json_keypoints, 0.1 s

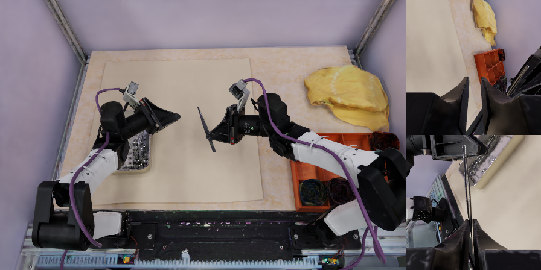R 255 31 200, 25 93 -25, 64 -36 -68, 4. L 323 145 190, 64 -74 -19, -22 -41 88, 13. Camera -162 27 960, 48 3 -88, 1 -100 -3
{"right": {"points": [224.5, -81.3, 230.4, 247.2, 34.9, 207.9, 262.2, 26.5, 191.8]}, "left": {"points": [246.3, 234.3, 212.9, 319.5, 138.1, 204.9, 326.8, 151.8, 175.8]}}

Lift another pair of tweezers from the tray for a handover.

{"right": {"points": [195.4, -84.2, 192.6, 208.3, 16.8, 128.3, 223.7, 7.3, 119.6]}, "left": {"points": [253.2, 267.3, 223.7, 341.1, 196.3, 180.4, 342.9, 219.2, 158.2]}}
